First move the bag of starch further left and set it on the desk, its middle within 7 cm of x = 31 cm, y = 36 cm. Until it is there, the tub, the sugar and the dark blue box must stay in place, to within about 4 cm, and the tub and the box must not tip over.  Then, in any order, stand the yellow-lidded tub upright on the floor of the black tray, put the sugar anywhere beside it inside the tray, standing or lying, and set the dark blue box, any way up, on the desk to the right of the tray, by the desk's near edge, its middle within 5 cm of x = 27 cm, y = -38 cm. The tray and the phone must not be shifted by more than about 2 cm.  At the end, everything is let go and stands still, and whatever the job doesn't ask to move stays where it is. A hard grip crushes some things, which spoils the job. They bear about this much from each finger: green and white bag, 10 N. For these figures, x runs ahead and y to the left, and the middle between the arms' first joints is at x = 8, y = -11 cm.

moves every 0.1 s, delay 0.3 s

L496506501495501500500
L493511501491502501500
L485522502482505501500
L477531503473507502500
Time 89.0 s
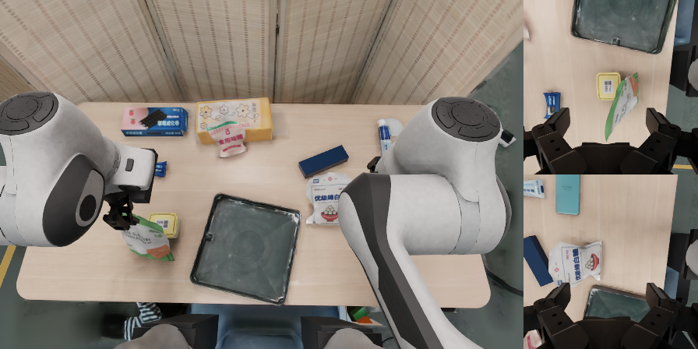C567 R557653298503600501501501400085e555568178 L433652299498600501497501400085e431568182

L469541506465509502500
L465547510460510503500
L466553512461510502500
L469557513464509502500
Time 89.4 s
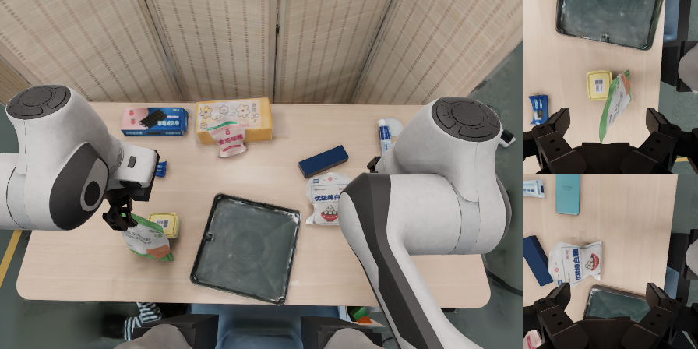C567 R557653298503600501501501400085e555568178 L430657298497599488493488401085e431565191

L478550512474506501500
L485541509482504501500
L490522506489503501500
L492508504494503500500
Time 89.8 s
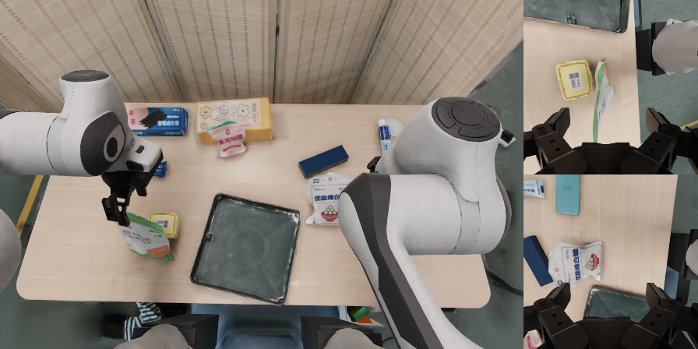C567 R557653298503600501501501400085e555568178 L422672299492590457486456411085e430560219

L493498503497502500500
L494495501
L494495499
L494496498497502500500
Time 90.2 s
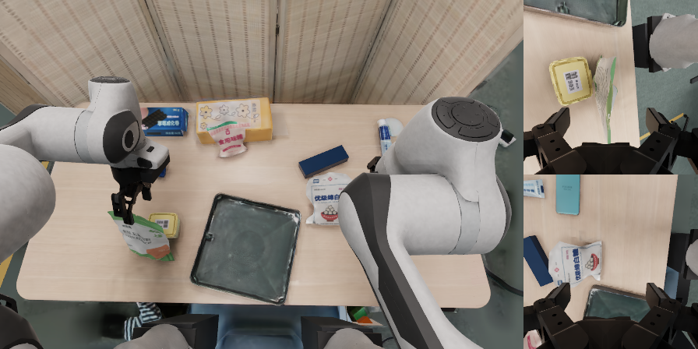C567 R557653298503600501501501400085e555568178 L420681301491585448485447416085e430562234

L495497498
L497499499
hold
hold
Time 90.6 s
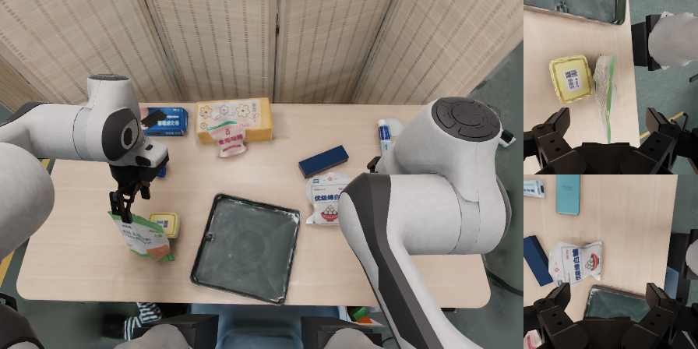C567 R557653298503600501501501400085e555568178 L420680301490584447484446417085e430562234

hold
hold
hold
hold
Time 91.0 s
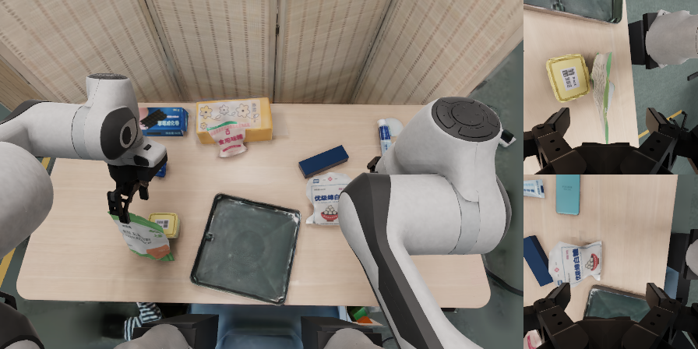C567 R557653298503600501501501400085e555568178 L419680301490584446484445418085e430562235

hold
hold
hold
L500507494501500500460
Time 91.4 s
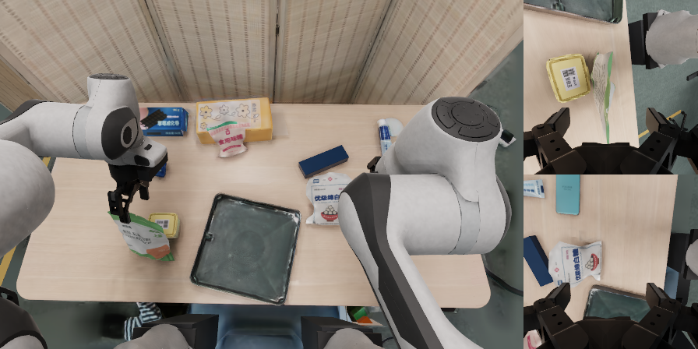C567 R557653298503600501501501400085e555568178 L419680301490584446484445418085e430562235

L500514488501500500460
L499523483501500500460
L498530480501500500460
L498528484502500500460
L498523488503499500460
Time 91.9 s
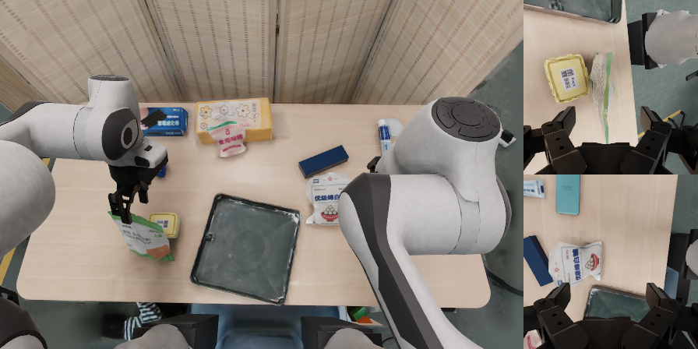C567 R557653298503600501501501400085e555568178 L419681300490583445484444419068e430562236

L498515494503499501469
L498510498504499501477
L499507500504499501486
L499506500504499501495
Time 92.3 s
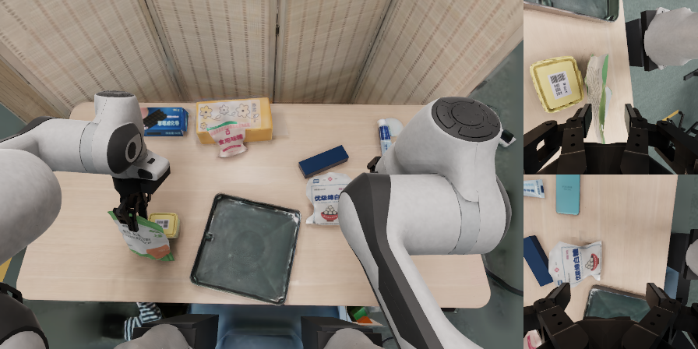C567 R557653298503600501501501400085e555568178 L419687295490582444483443420034e430562236

L499506499499499501500
L499505499494499502500
L499504499489499503500
L499502499485499504500
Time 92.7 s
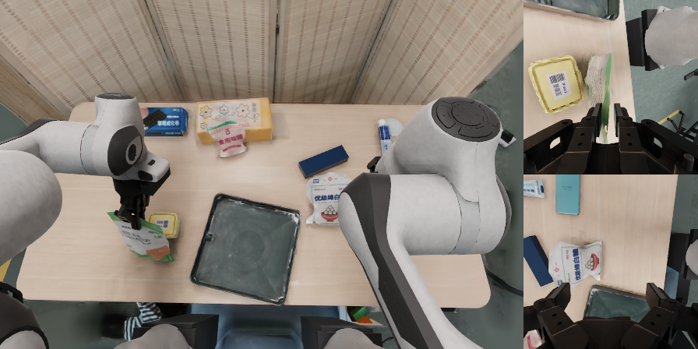C567 R557653298503600501501501400085e555568178 L418687295489582444483443420015e430562237

L500500501483499504500
L502499502483499505500
L503497503484499505500
L504495503484499505500
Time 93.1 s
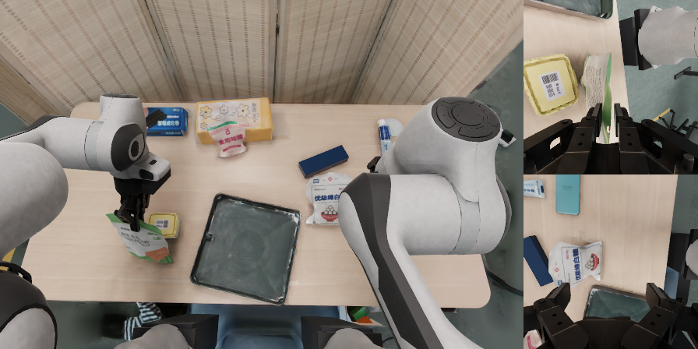C567 R557653298503600501501501400085e555568178 L418688294489578439483438423015e430563240

L504491504486499505500
L503488504487500505500
L503486504492500504500
L504484503496500503500
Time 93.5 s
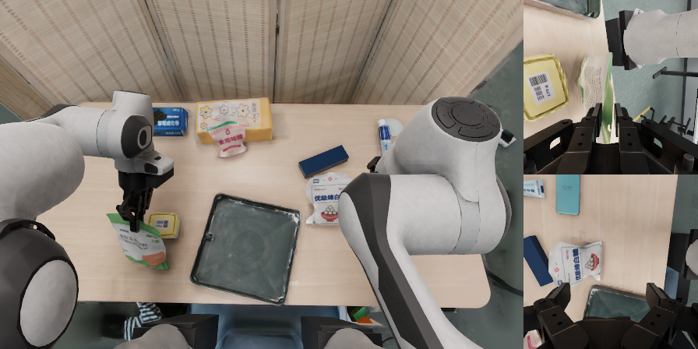C567 R557653298503600501501501400085e555568178 L417688293487567427485426435015e430567250

L504484503500499502500
L504483501503499502500
L504485500503499502500
L504487498
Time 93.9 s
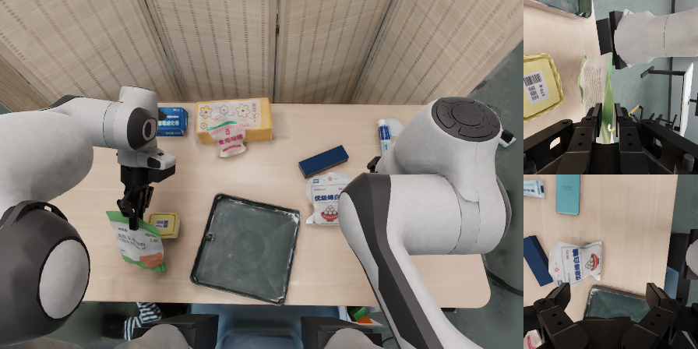C567 R557653298503600501501501400085e555568178 L417686294486561422486421440015e430569255

L504489496
L504492495
L504493495
L504493494
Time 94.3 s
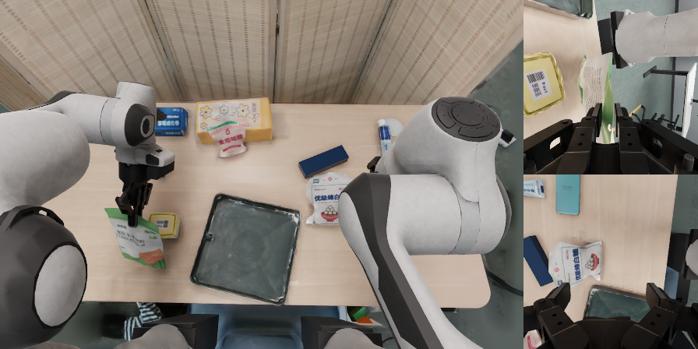C567 R557653298503600501501501400085e555568178 L417684295486563424486422438015e430568254

L504493494
L504494495
L503496497
L502498499
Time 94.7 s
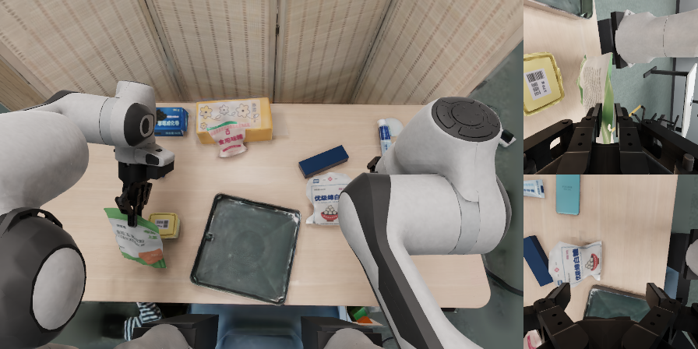C567 R557653298503600501501501400085e555568178 L417683295486563424488422438015e431568253

hold
hold
L500502501
L500502501
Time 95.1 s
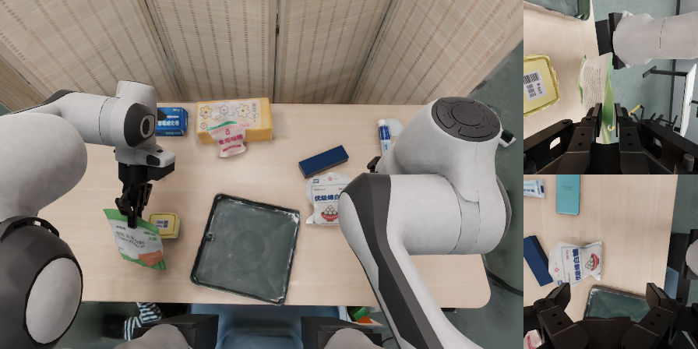C567 R557653298503600501501501400085e555568179 L418682294485563424488423438015e431567251

L500502501
L500502501
L500502501
L500502501
L500502501
R498506507496500500500 L491502498
R496512515492500500500 L483502495
R493525530483501500500 L467501490502499499500
R489536543476501500500 L452501486503499498500
R485548557468502501500 L440501482504500497500
R482556567463502501500 L434500479506500496500
R480560573460502501500 L433500477507501496500
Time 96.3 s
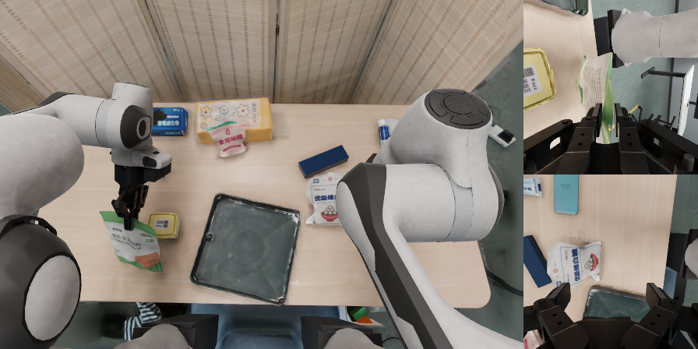C567 R557655300503600495501495400085e555565187 L414682292486562423490422439015e430567251

R479563576459503501500 L435500477507501496500
R478567574458503501500 L445506480508502496500
R479570573459503501500 L454512484509502497500
R481574560465502501500 L471518490509503497500
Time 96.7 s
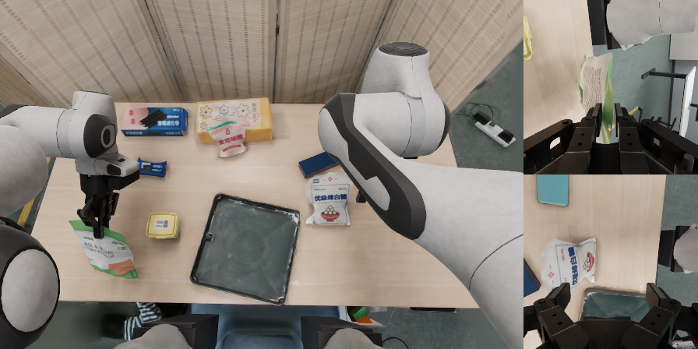C567 R554666315502594467500467406085e555562225 L396682287489564424491423437015e426566248

R484574552472502501500 L484521495509504497500
R488559537482502500500 L493516498507504497500
R491543519489502500500 L496509500505504498500
R493521510495502500500 L496504501504504499500
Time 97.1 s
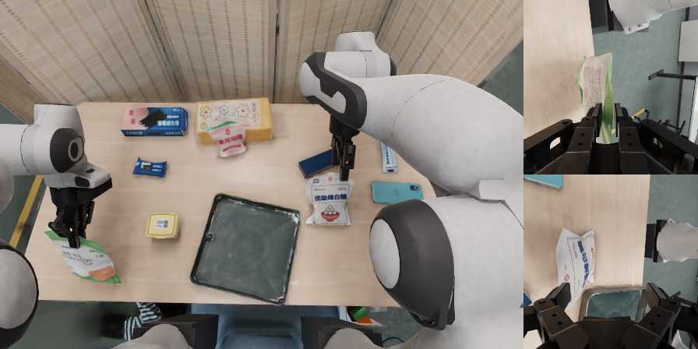C567 R550685330501576435500435424085e555578265 L383686282492568427491427433015e422565245

R494505505497502500500 L495502501504504499500
R494495504 L495502501504504499500
R495494503 L495502501504504499500
R495497501 L496502501503503499500
